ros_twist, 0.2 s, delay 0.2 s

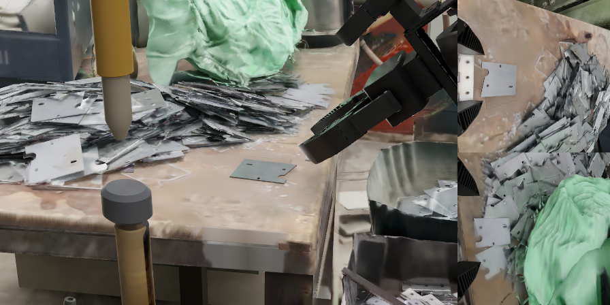R 505 -216 109, 65 2 -76, 3 -100 0, 76. L 476 53 46, 77 4 -64, 4 -100 0, 57. Camera 254 887 387, 34 -86 -38, -93 -36 -2

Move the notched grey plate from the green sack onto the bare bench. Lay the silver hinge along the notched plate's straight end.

right_twist: {linear: {x: 0.000, y: 0.000, z: 0.000}, angular: {x: 0.00, y: 0.00, z: 0.00}}
right_gripper: {position: 0.076}
left_twist: {linear: {x: 0.143, y: -0.002, z: -0.035}, angular: {x: 0.01, y: 0.00, z: -0.03}}
left_gripper: {position: 0.043}
